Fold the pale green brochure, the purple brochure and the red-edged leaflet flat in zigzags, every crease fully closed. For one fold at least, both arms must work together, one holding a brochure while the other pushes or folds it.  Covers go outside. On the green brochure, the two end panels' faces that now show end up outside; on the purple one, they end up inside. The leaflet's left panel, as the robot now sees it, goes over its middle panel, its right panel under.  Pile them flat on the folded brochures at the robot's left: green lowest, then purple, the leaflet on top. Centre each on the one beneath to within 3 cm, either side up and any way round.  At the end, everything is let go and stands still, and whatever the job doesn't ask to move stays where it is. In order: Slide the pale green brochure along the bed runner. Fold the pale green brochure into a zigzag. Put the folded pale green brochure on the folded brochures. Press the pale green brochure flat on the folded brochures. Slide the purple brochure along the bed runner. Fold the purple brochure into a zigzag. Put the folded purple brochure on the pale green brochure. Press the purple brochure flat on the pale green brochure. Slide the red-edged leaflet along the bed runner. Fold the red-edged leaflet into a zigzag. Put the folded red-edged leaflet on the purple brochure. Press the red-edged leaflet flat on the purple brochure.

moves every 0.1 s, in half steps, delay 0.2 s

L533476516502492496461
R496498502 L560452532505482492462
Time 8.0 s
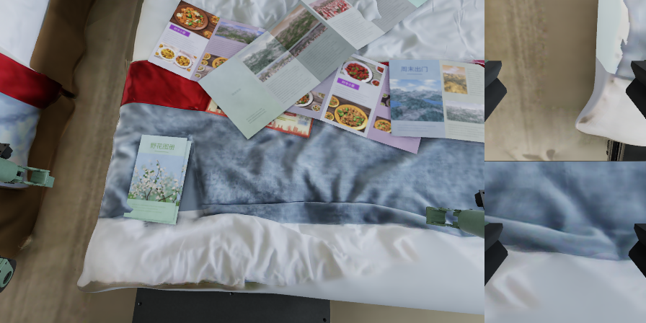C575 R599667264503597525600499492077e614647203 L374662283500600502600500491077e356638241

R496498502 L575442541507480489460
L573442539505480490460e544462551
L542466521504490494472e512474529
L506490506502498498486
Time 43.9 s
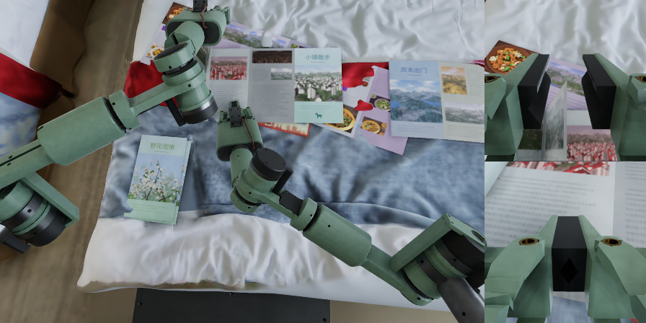C575 R485681337488557581599501514000e565635235 L474642378503562579600500496032e408598266

L500500500500500500522
L500500500500500500512
hold
hold
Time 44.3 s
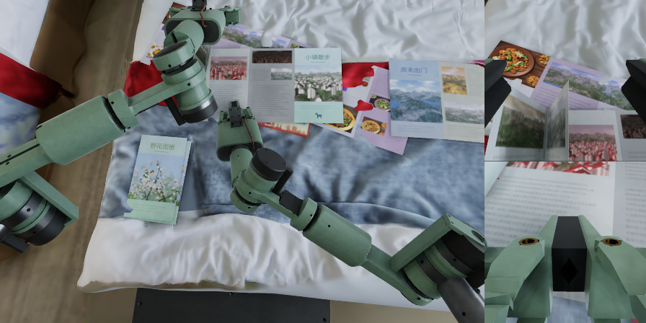C575 R485681337488557581599501514000e565635235 L474641378503562579600500496073e408598267

hold
L489506483488498501500e496492504
L472518434460496501500e495478512
L475522389442498500500e493466516
L491510400452504499500e497470512
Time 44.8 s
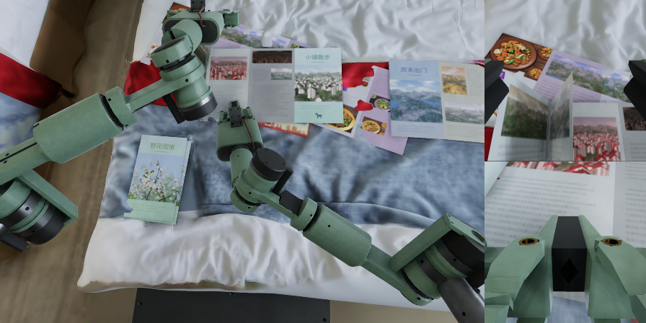C575 R485681337488557581599501514000e565635235 L472643374502568573600501497075e408597267

L499502452478504499500e498488506
L499498490
hold
hold
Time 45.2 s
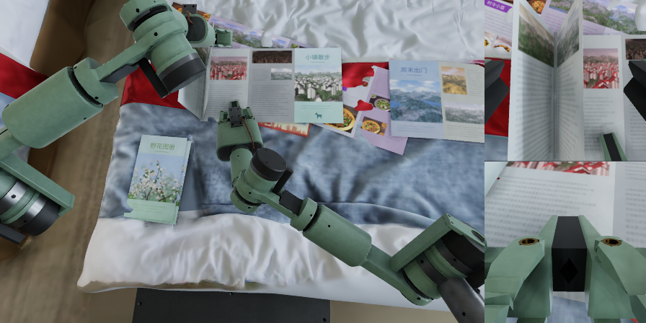C575 R485681337488557581599501514000e565635235 L470645359502585552600500495075e407592269

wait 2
R500472500
R500444500
R498460502
R500488504
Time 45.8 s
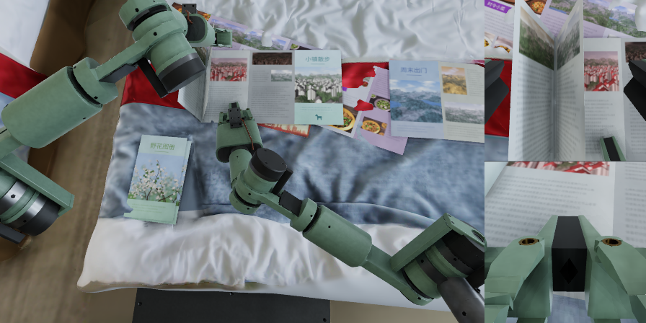C575 R485679336488558581599501514000e565634235 L469644359503585553600500495075e407592269

hold
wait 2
L494510500
L488520501
L486524501
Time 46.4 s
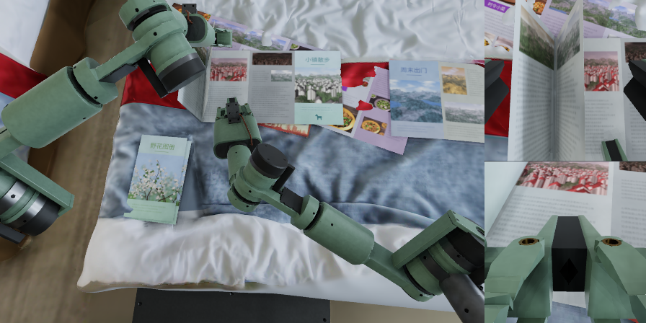C575 R484675336488558581599501514000e565633237 L469645359503585552600500495075e407592269

L488520501
L490518501
L490518499
L492512499
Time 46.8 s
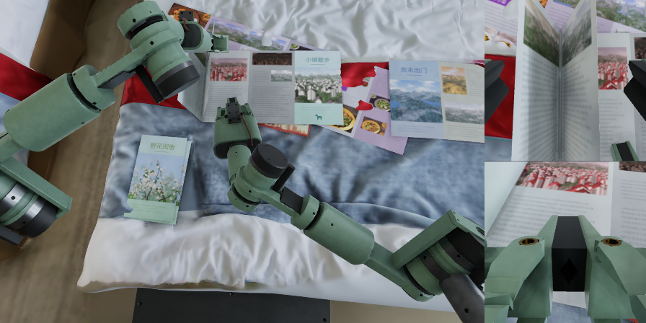C575 R484675336488558581599501514000e565633237 L467649359503585552600500496075e405595269

L496512500
L500514500
L500514500e494496502
L500512500e492494505
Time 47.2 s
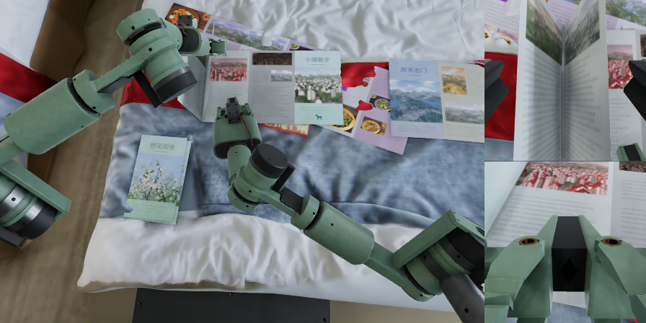C575 R484675336488558581599501514000e565633237 L466652359503585552600500495075e403597269

L500508500
L500508500
L500510500
L500508500
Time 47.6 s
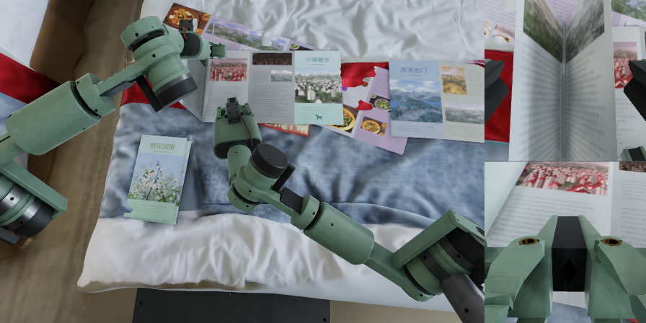C575 R484675336488558581599501514000e565633237 L466654359503585552600500495075e402597269

L500508500
L500506500
L500506500
L500506500
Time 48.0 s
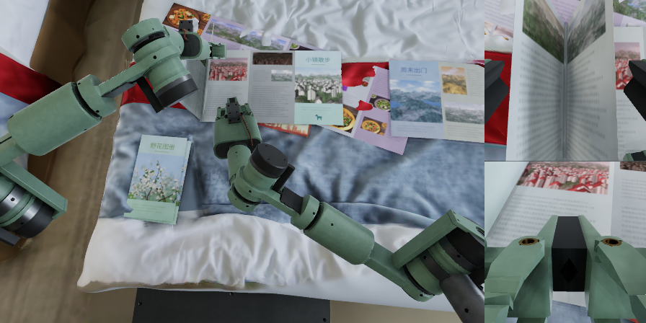C575 R484675336488558581599501514000e565633237 L465655360502585553600500496075e402598269

L500506500
L500506500
L500506498
L500506500e494494504
